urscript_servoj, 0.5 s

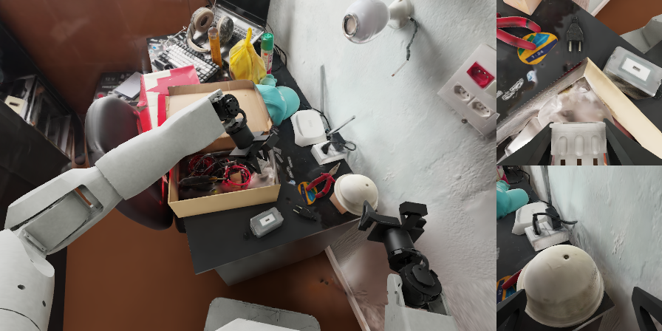R joints 31 -3 -2 125 -5 -25 1, 444 -240 179, 93 2 -36, 1 -100 -3, 89. L joints 37 39 -52 -87 1 10 82, 529 98 154, -28 -55 -79, -92 38 6, 40. Torso joints -241. Base. Head 10 59. Camera 150 70 790, 50 9 -86, 17 -98 0
servoj([0.5469, -0.0582, -0.0433, 2.1884, -0.0918, -0.4411, 0.0141]) # right
rq_move(2) # right
servoj([0.6472, 0.6872, -0.9005, -1.5105, 0.0119, 0.1676, 1.4397]) # left
rq_move(140) # left
set_torso([-0.241])
set_base([0.000, 0.000, 0.0000])
set_head([0.1774, 1.0315])

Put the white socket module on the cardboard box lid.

servoj([0.5746, -0.1104, 0.0228, 2.1698, 0.0718, -0.3693, -0.0494]) # right
servoj([0.6478, 0.6949, -0.8362, -1.4358, 0.0430, 0.2507, 1.3869]) # left
rq_move(255) # left
set_base([0.000, 0.000, 0.0007])
